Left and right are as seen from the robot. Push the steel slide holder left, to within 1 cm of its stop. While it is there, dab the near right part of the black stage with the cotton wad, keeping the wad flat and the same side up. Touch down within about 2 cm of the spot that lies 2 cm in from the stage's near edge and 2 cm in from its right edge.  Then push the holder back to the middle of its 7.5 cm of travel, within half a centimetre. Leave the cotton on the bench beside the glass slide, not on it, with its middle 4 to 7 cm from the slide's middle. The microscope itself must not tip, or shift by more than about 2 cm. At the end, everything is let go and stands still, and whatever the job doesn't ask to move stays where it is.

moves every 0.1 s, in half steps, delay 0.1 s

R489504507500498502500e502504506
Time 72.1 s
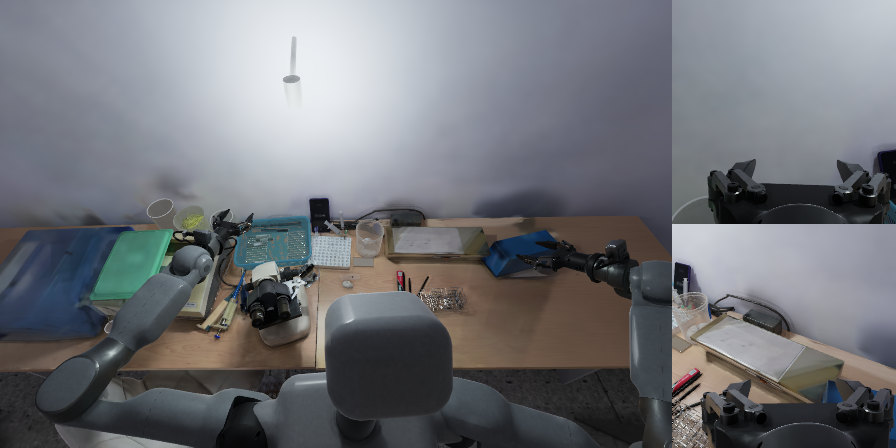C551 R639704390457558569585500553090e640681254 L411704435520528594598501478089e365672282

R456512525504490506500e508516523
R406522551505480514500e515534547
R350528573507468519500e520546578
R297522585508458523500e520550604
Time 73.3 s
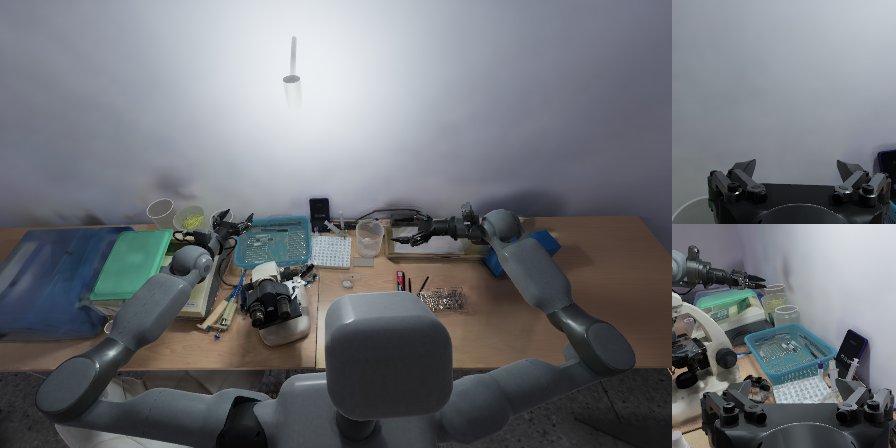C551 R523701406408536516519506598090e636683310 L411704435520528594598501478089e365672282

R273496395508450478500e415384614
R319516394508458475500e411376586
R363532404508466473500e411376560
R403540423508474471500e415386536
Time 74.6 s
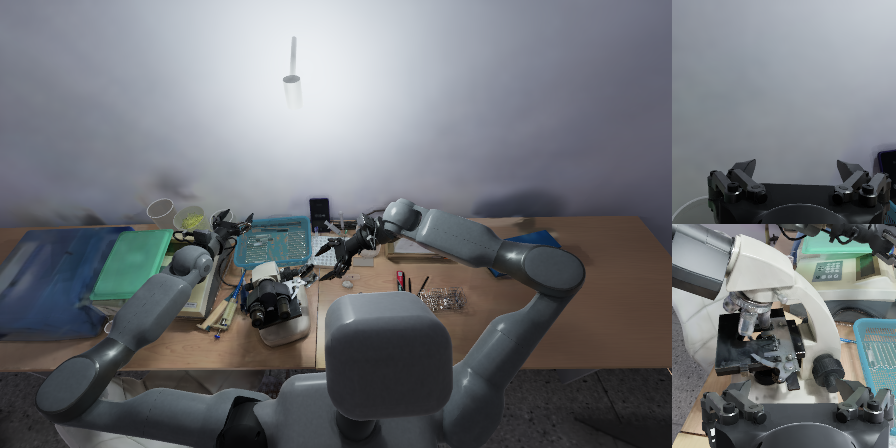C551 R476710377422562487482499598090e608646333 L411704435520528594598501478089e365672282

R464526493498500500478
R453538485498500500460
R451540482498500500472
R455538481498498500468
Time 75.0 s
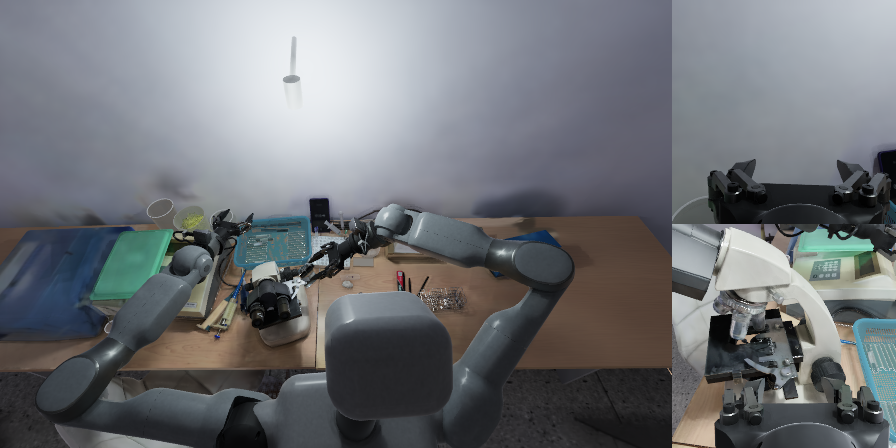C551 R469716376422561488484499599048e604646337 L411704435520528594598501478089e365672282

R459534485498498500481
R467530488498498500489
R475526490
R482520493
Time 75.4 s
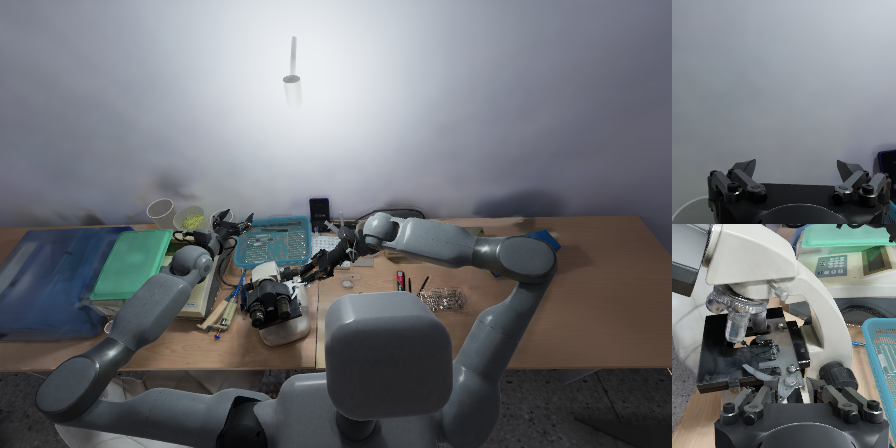C551 R462722375422561487483499599030e600647341 L411704435520528594598501478089e365672282

R488514495
R494508498500500500478
R498506498500500498478
R500506498500500498485
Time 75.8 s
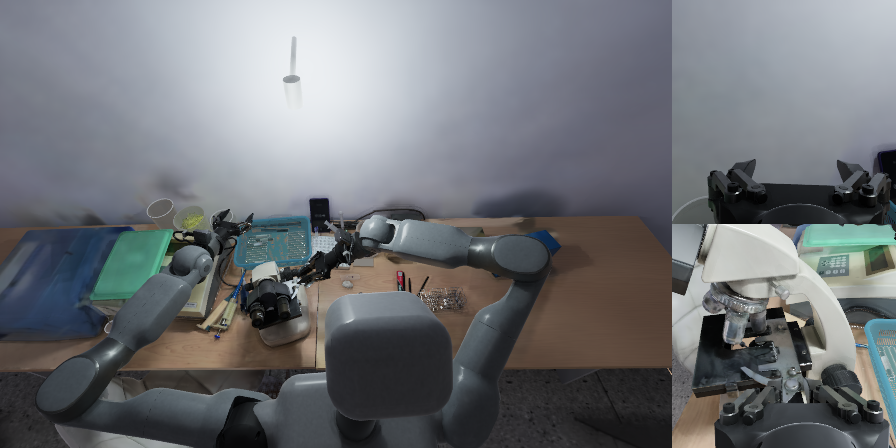C551 R460722374422561487483499598013e598648342 L411704435520528594598501478089e365672282

R500504500
R500504500500500500495
R500504500500500500495
R480504493
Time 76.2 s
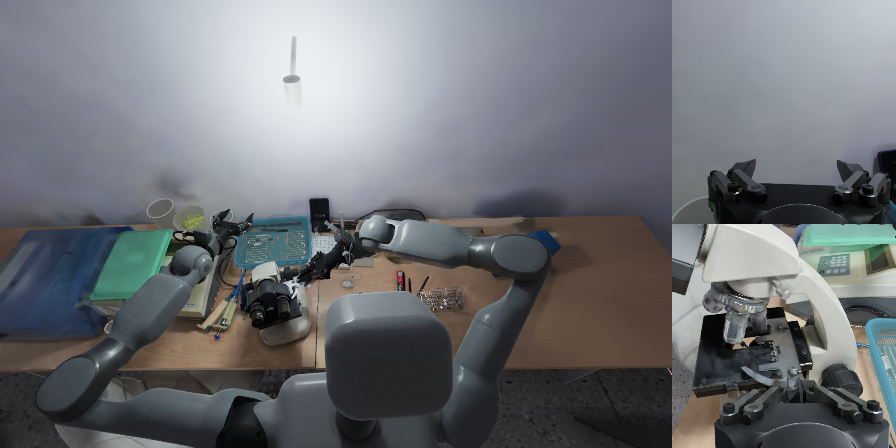C551 R460722374422561487483499599013e597647342 L411704435520528594598501478089e365672282

R461504487
R455504485
R461504485
R467504488
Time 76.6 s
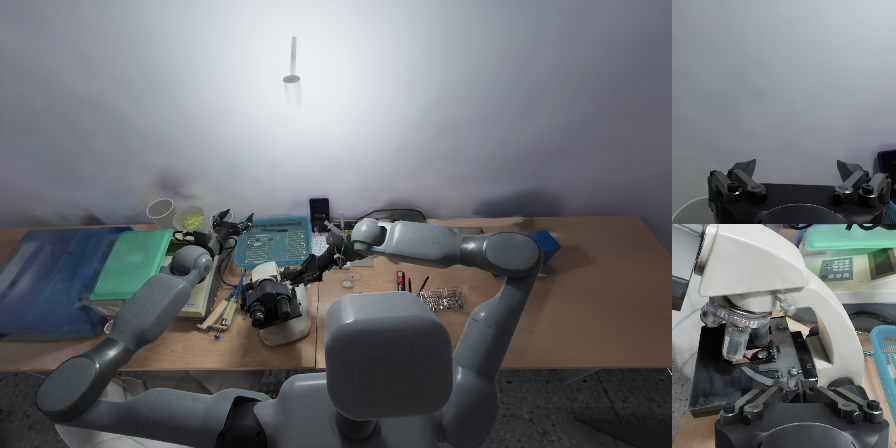C551 R453723372422561487483499599013e593647344 L411704435520528594598501478089e365672282

R479504490
R482504493
R484504495
R484504493
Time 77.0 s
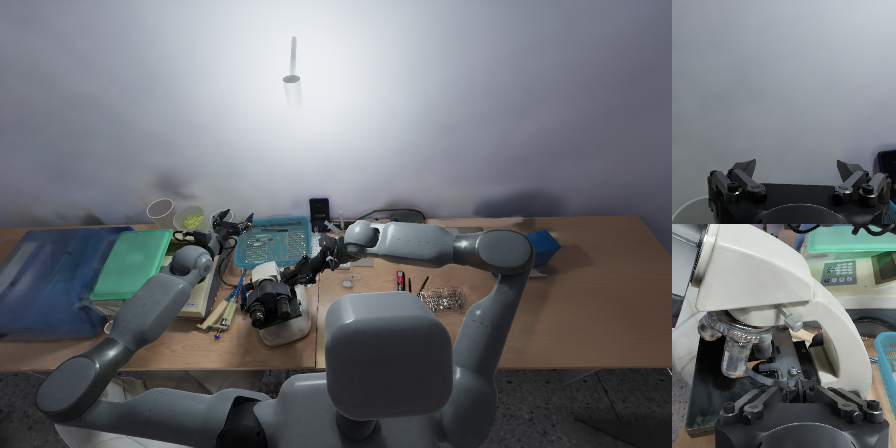C551 R449723370422561487483499598013e590646346 L411704435520528594598501478089e365672282

R486504495
R486504495
R484504495
R488504495
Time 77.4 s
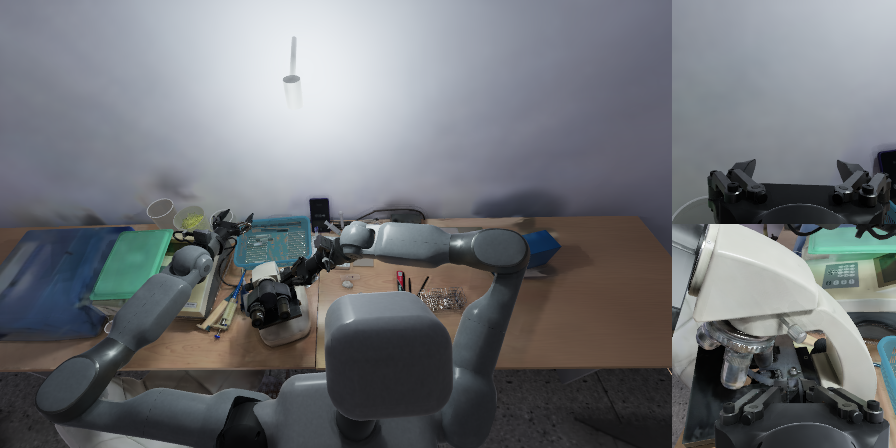C551 R446723369422561487483499598013e588646347 L411704435520528594598501478089e365672282

R494504498
R500504500
R500504500
R500504500
R502504500
R502504500
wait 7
R502504500500500498514
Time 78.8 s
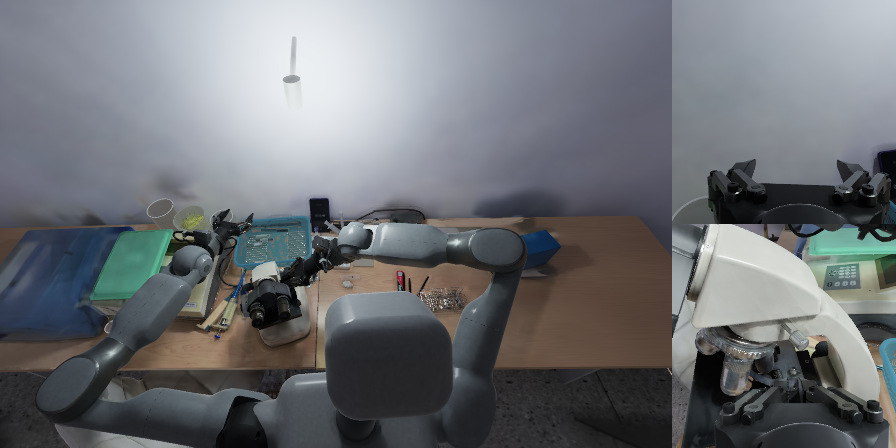C551 R445723369422561487483499598013e587646347 L411704435520528594598501478089e365672282

R502504500500500498513
R502504500498500500511
R502504494
R501504492
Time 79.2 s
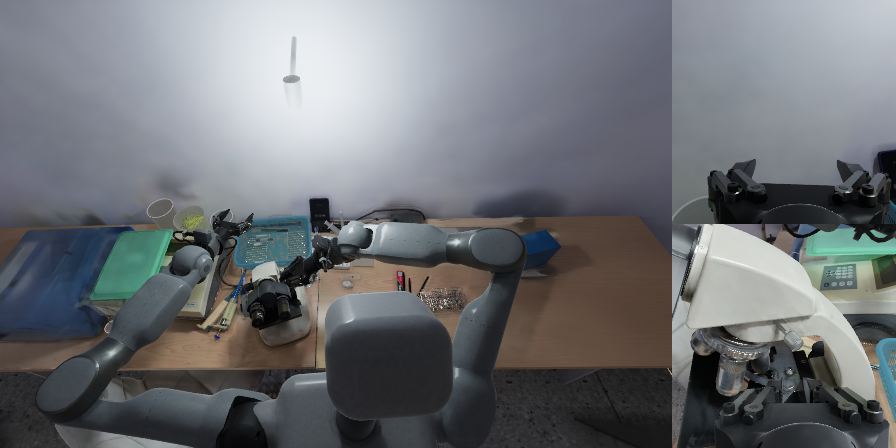C551 R445722370422561488483499599024e587646347 L411704435520528594598501478089e365672282

R502504494
R502504494
R518488499
R536472503
R555468522
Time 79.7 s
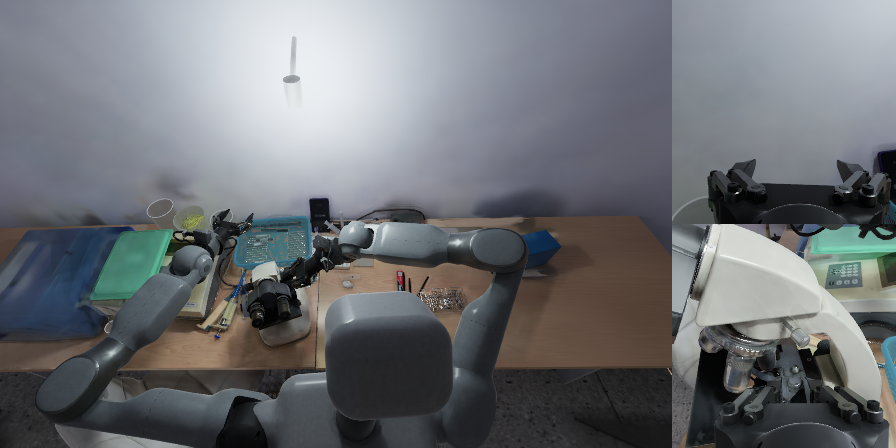C551 R449722368423562485482501598025e589646345 L411704435520528594598501478089e365672282

R561462537
R561464541
R563470545504504502500
R565478545504504502500
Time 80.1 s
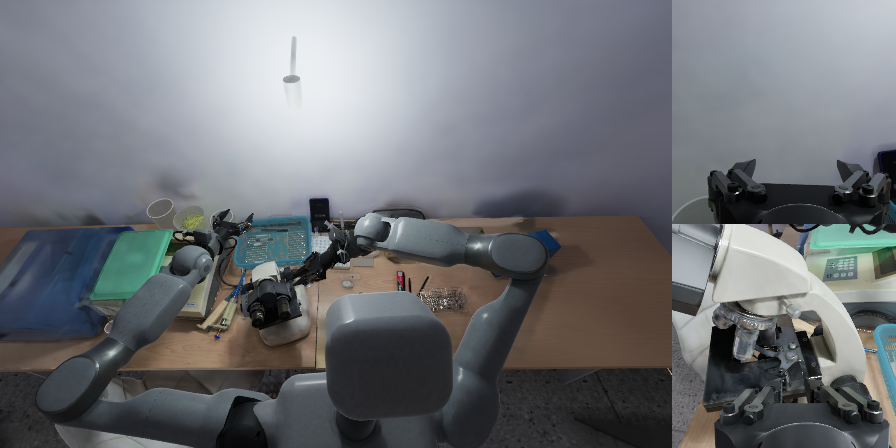C551 R461719373424563485481501598025e598646341 L411704435520528594598501478089e365672282

R567480545502504504500
R540480533502504504500
R540492533504506504508
R550506532504504504508
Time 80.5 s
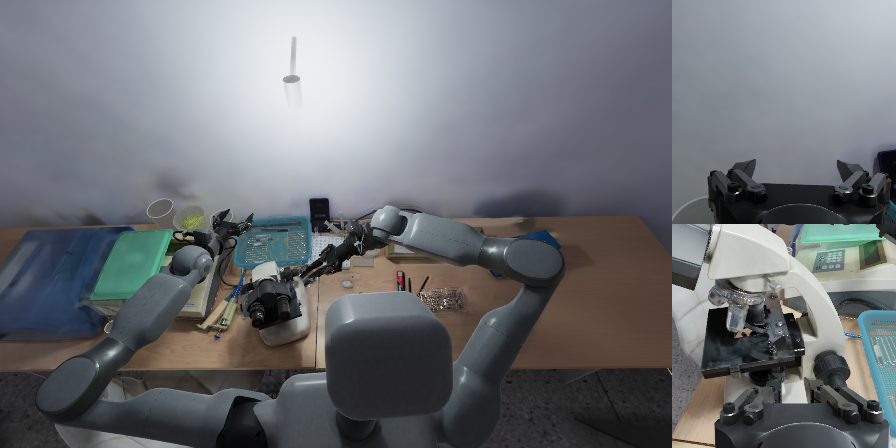C551 R471719378424563486483500598027e604648337 L411704435520528594598501478089e365672282

R563514537502506504505
R538504527
R536510527502504504506
R546520529502504504506
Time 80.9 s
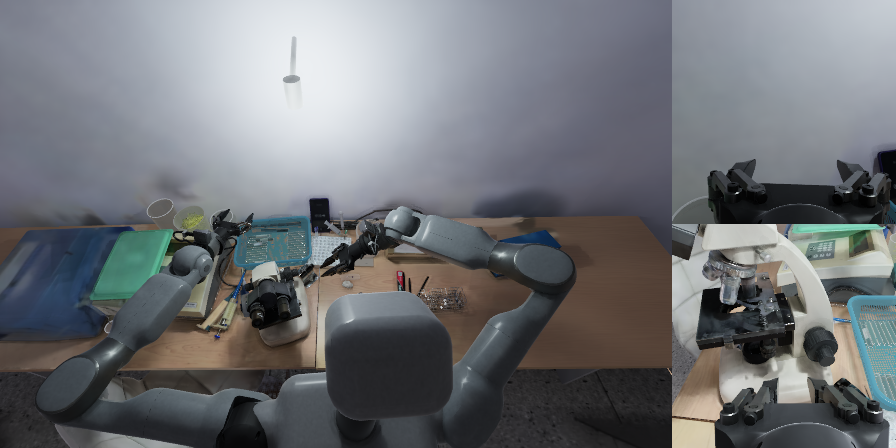C551 R480723382423563488484500599034e610651335 L411704435520528594598501478089e365672282

R557532536500506502505
R536516527
R534514527502506504506
R546522529502506504506
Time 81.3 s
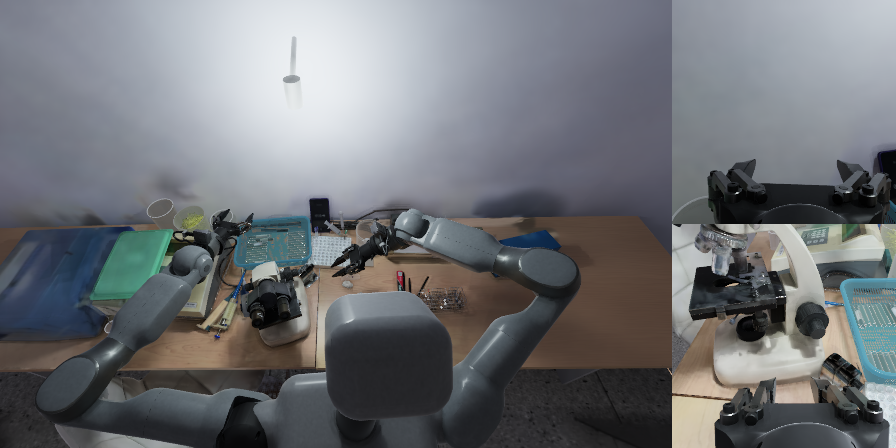C551 R489729386423563489486500599040e613655334 L411704435520528594598501478089e365672282

R560532534500506502500
R536516527
R534518527502504504506
R542528527504504504506
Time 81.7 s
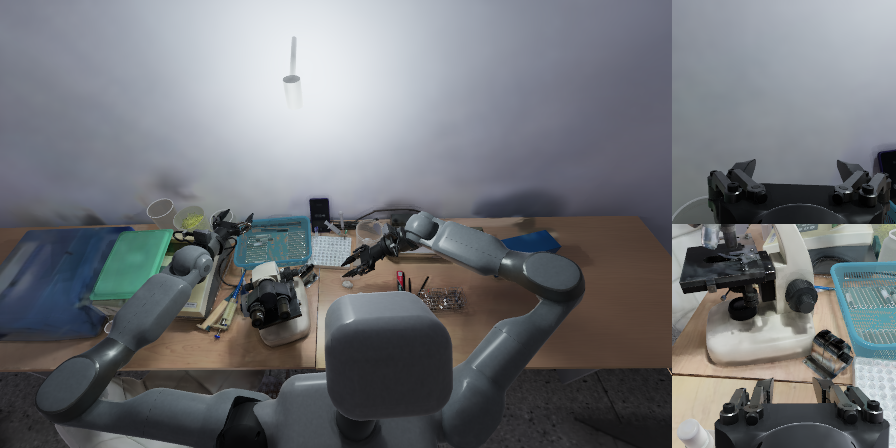C551 R497735390422562490487500599045e617658332 L411704435520528594598501478089e365672282

R556540532502508502505
R534520523
R525528520500504502506
R521538520502502502506
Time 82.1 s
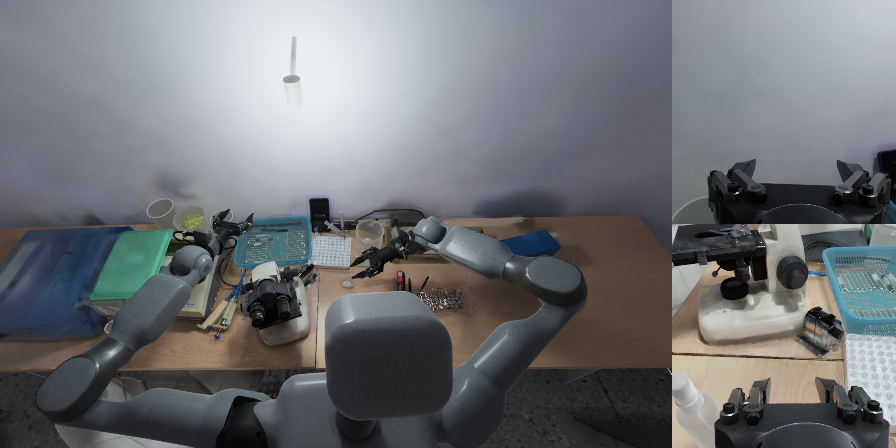C551 R505743393422562492490500600051e619662332 L411704435520528594598501478089e365672282

R523546518
R519534515
R513518515
R507514513
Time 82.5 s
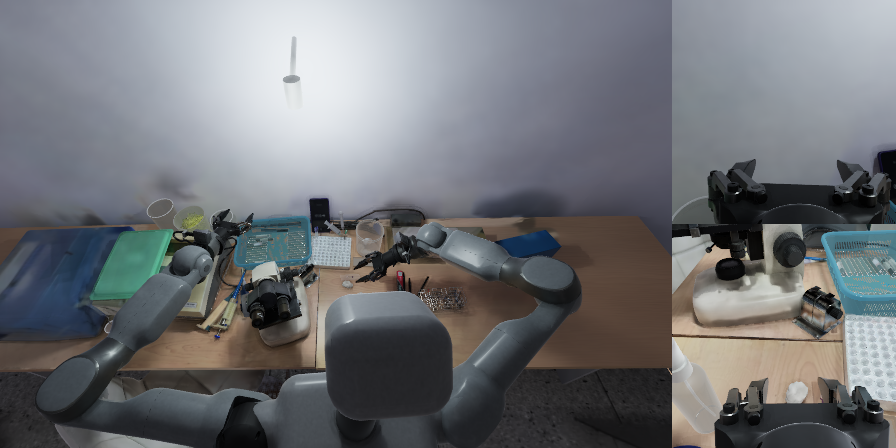C551 R508752394422563492490501600055e619665334 L411704435520528594598501478089e365672282

R501512512
R501514510
R501510510
R501508510
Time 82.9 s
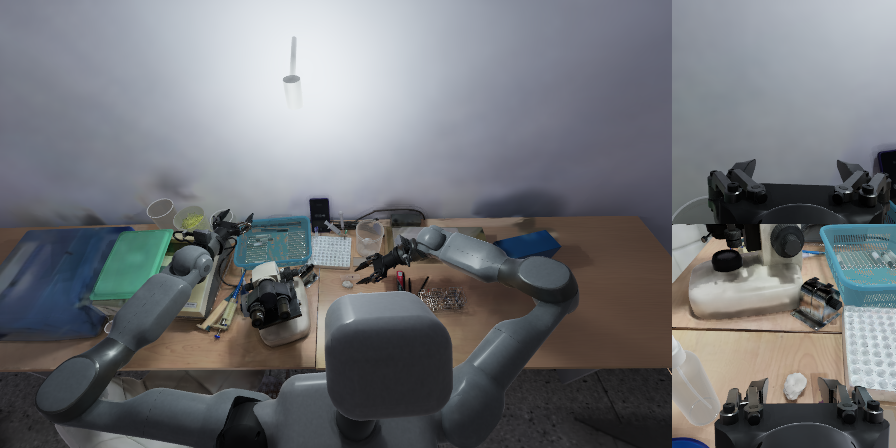C551 R509756395422562493491501600055e618666335 L411704435520528594598501478089e365672282

R499506510
R499508510
R499506510
R501500510
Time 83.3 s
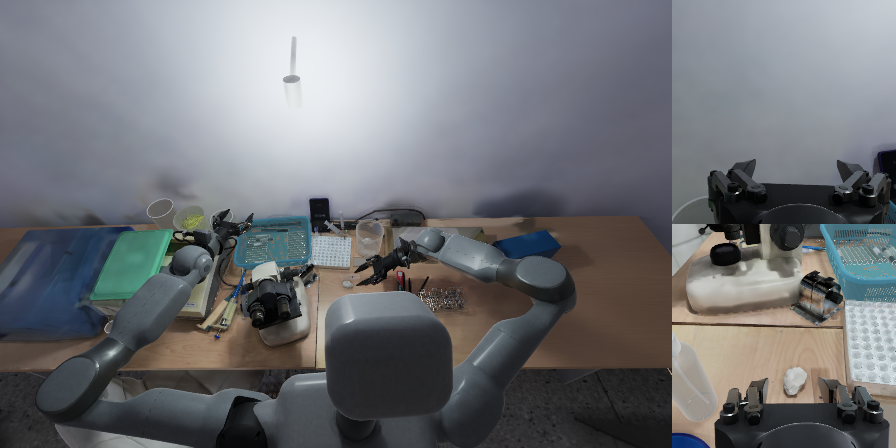C551 R509758395422562493491501600055e618667335 L411704435520528594598501478089e365672282

R499494510
R499492510
R499492510
R499492510
R499490510
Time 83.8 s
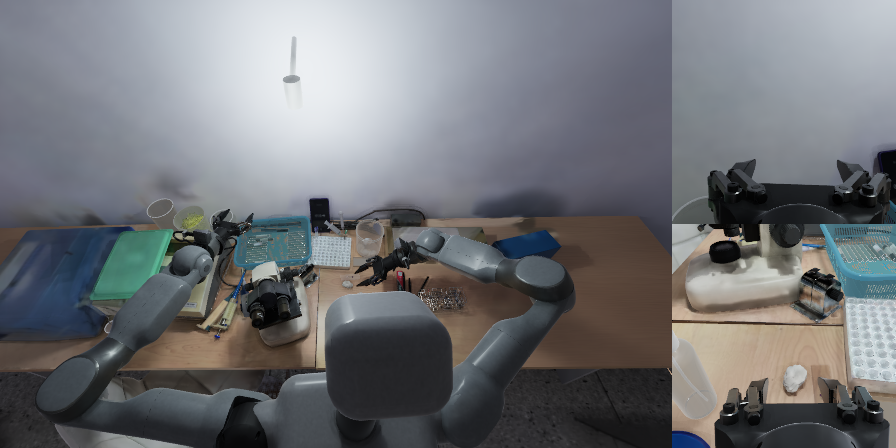C551 R509759395422562493491500600055e618667336 L411704435520528594598501478089e365672282

R500492506
R500494504
R500494504
R500496504
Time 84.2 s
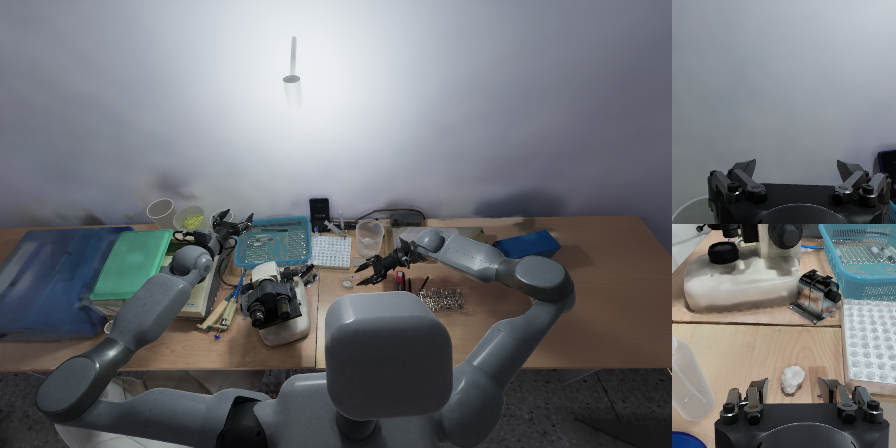C551 R509758396422562493491500600055e618667336 L411704435520528594598501478089e365672282

R500496502
hold
hold
hold
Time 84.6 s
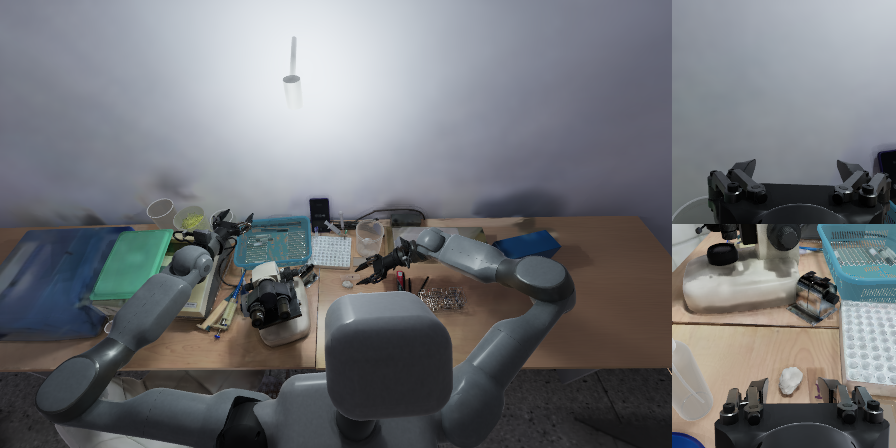C551 R509758396422562494491499600055e618667335 L411704435520528594598501478089e365672282

hold
R494508498502510500500
R486514497502518500500
R479522486502522500494
R473528486504528500494
R473530482502524502491
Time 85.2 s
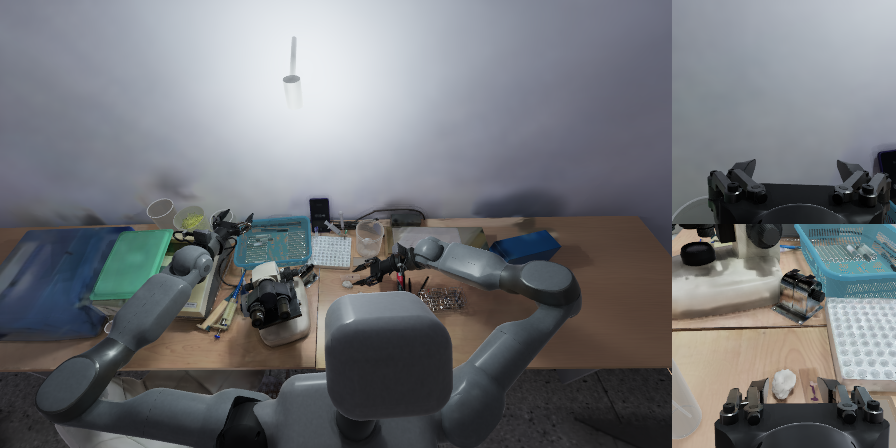C551 R505761398422562510509495599050e621668333 L411704435520528594598501478089e365672282

R479528480500516502494
R487526487500512500500
R489524489
R490522493
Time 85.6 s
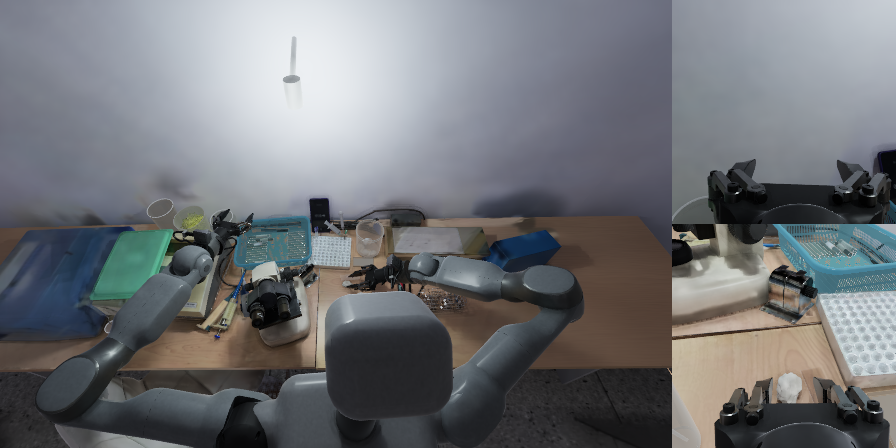C551 R501765396423561518519494598045e622670332 L411704435520528594598501478089e365672282

R492520497
R492518499
R492514497
R494514498
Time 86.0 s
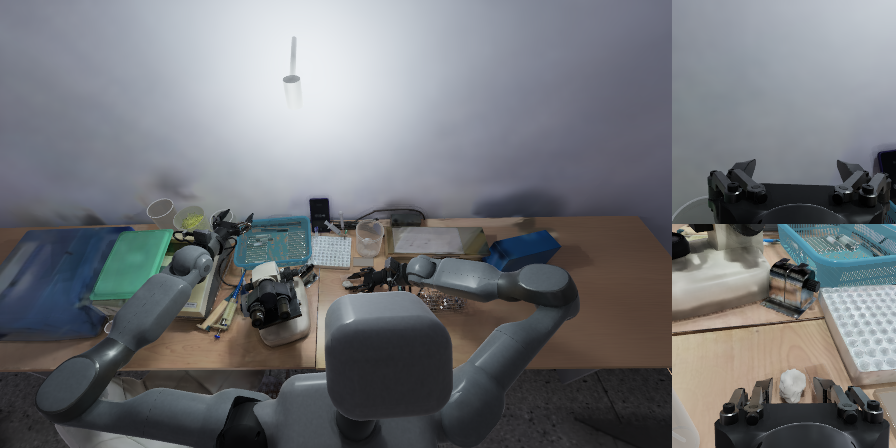C551 R500768396423561518519494598045e621671334 L411704435520528594598501478089e365672282

R498514498
R500512498500500498494
R500508498500500498494
R498506496498500500488
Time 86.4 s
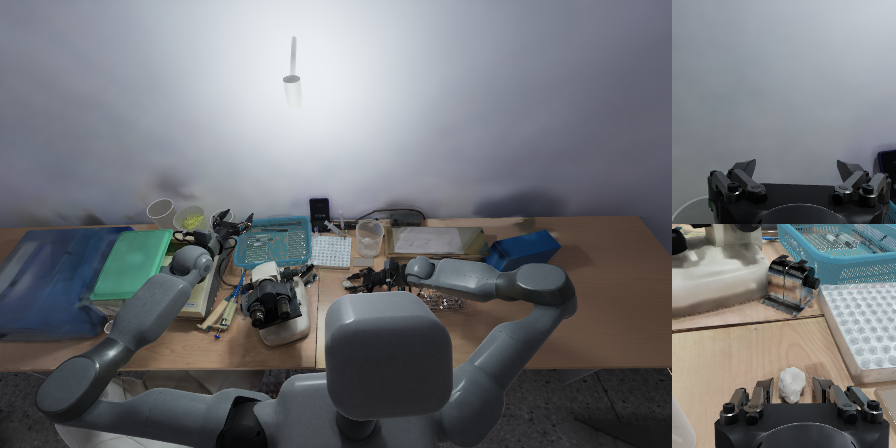C551 R500769396423561519519494598041e620672335 L411704435520528594598501478089e365672282

R498506496498498500488
R498506496500498498488
R500504498500500498488
R502504498500500500488
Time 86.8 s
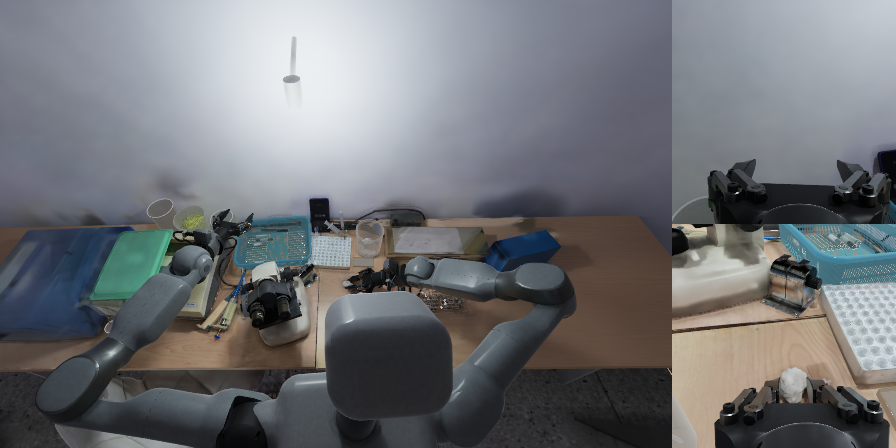C551 R499769396423561518519494598026e620672335 L411704435520528594598501478089e365672282

R502504500500500500488
R502504498500500500494
R502502498498500500494
R502502500498500500494
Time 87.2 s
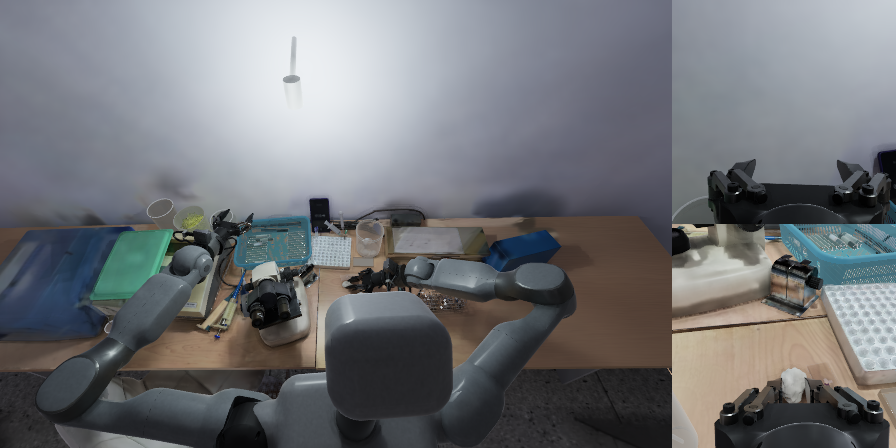C551 R499769396423561518518494598025e620672335 L411704435520528594598501478089e365672282

R502502500500500500504
hold
hold
R502476498
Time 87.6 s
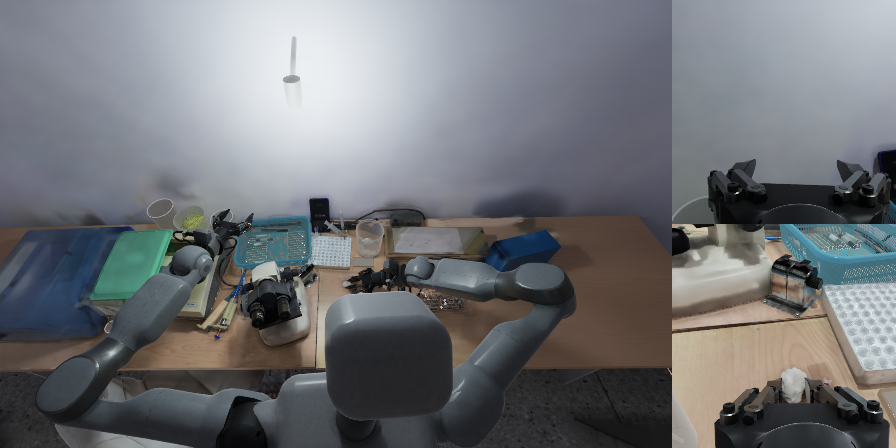C551 R499769396423561518518494598025e620671334 L411704435520528594598501478089e365672282

R502450498
R496410498
R490382497504500502500
R479374484504500500500
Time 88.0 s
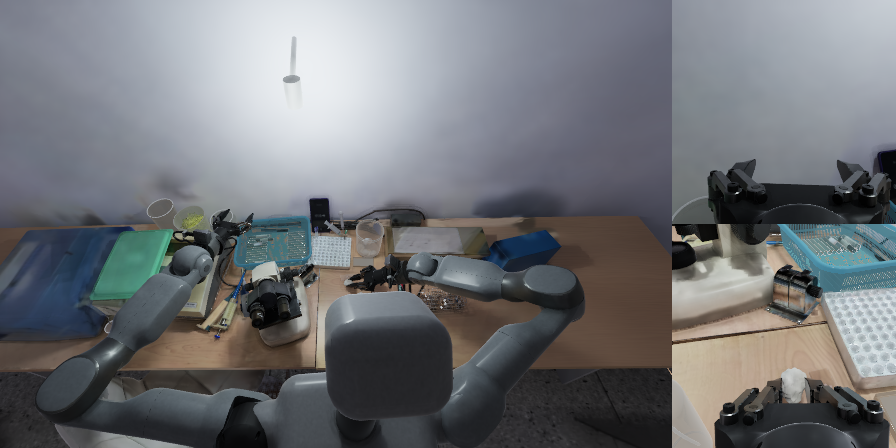C551 R501758394424563517519496598025e623667330 L411704435520528594598501478089e365672282

R472376472
R461386453502498500500
R458396445500498498500
R451408432502496496500
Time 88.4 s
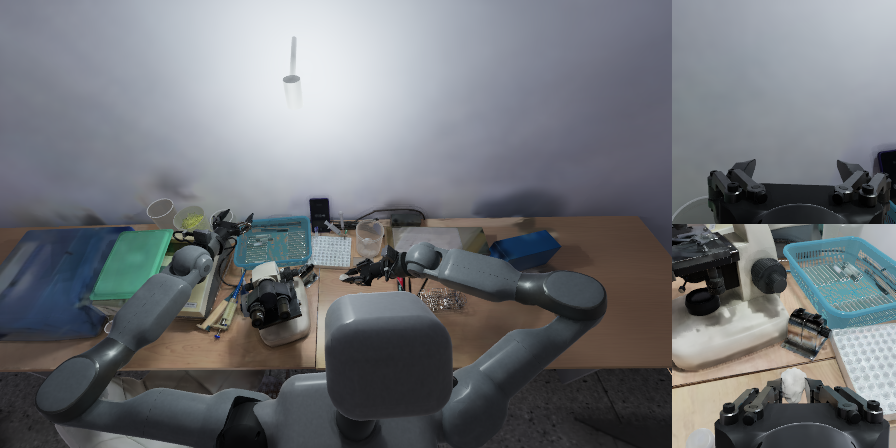C551 R495739385426565516520498598025e625660323 L411704435520528594598501478089e365672282

R447416428502496496500
R444422422500496496500
R444424422500496496500
R447436430502496496500e461422483
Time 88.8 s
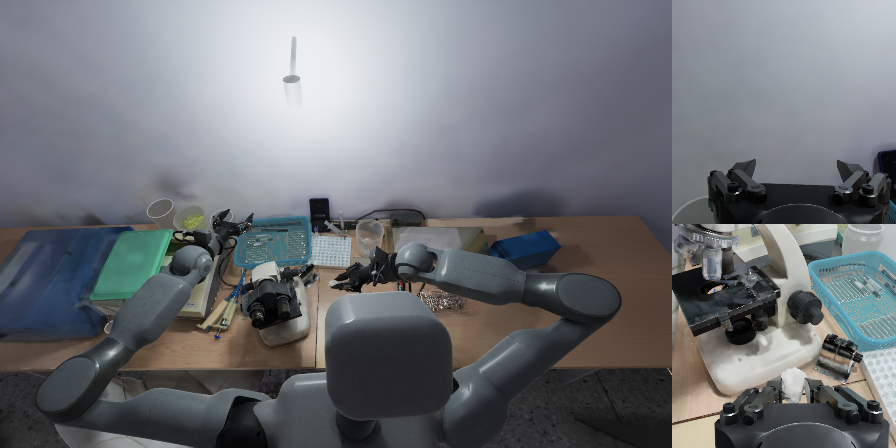C551 R487727372428568515520500598025e623653321 L411704435520528594598501478089e365672282

R450448440502496496500e455416481
R459460453504496494500
R451474456504496496500
R439484455e438434501
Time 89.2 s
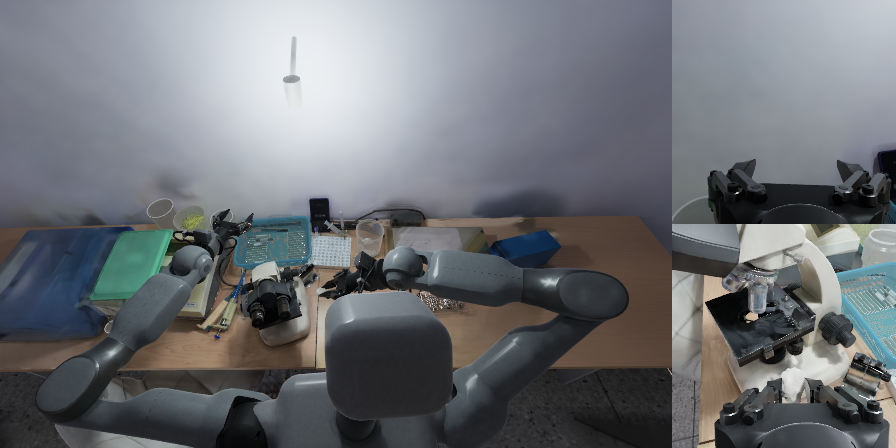C551 R477719361430570514520500598025e614639319 L411704435520528594598501478089e365672282

R447490462e438438497
R450502470
R448504474
R450508470
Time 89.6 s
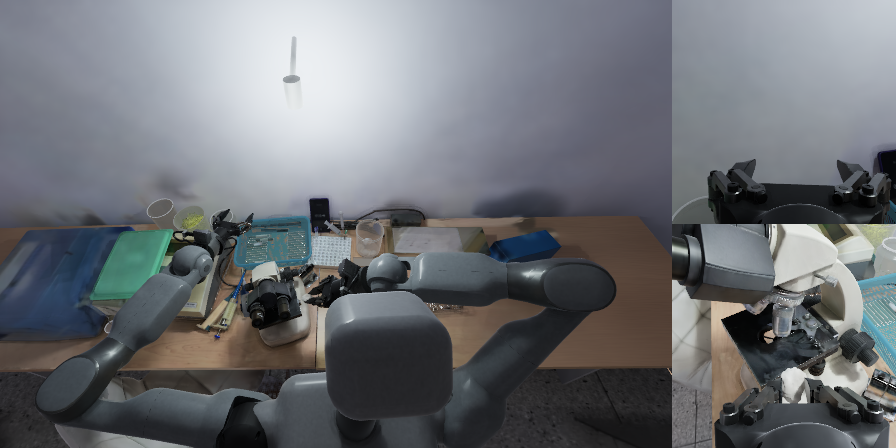C551 R467718355430570515520499598025e604631321 L411704435520528594598501478089e365672282

R465504479
R473508484e465482507
R475510488e467484508
R481514491
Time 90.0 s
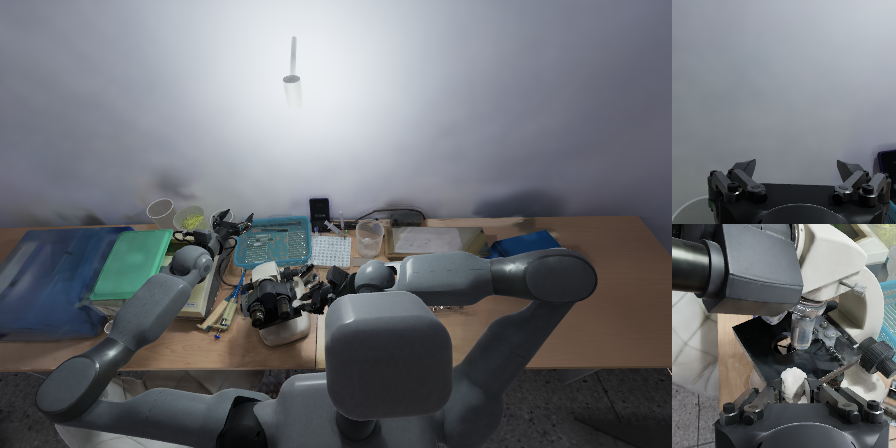C551 R461721353430570514519499598025e597628323 L411704435520528594598501478089e365672282

R483510491
R485508491
R489508491
R494508494
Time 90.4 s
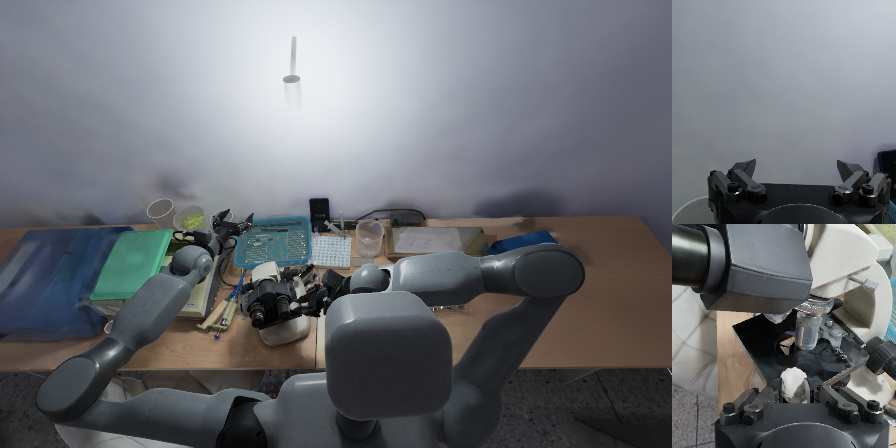C551 R459723352430570514519499598025e593627325 L411704435520528594598501478089e365672282

R496510494
R496510496
R498508494
R501508492
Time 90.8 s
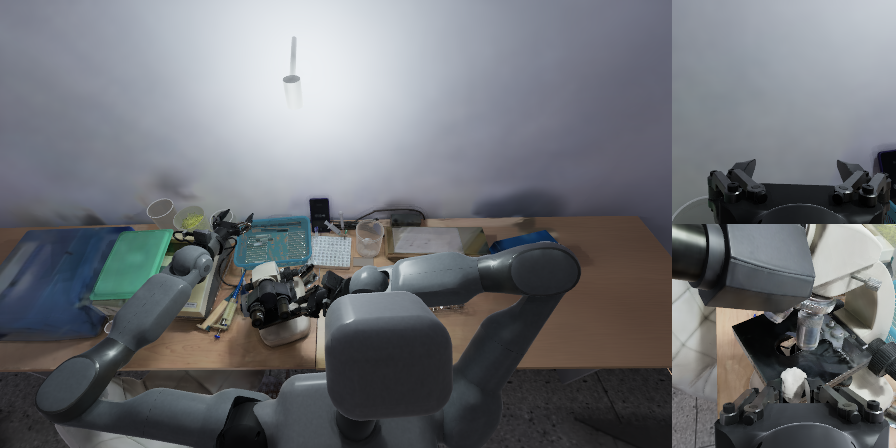C551 R459724352429569514519499598025e593627326 L411704435520528594598501478089e365672282

R501508492
R501508492
R501508492
R503508492
R503508492
R503508492
R503508492
R503508492
R503508492
R503508492
R503508492
R508486495
R514462497
R535460511
R550462528
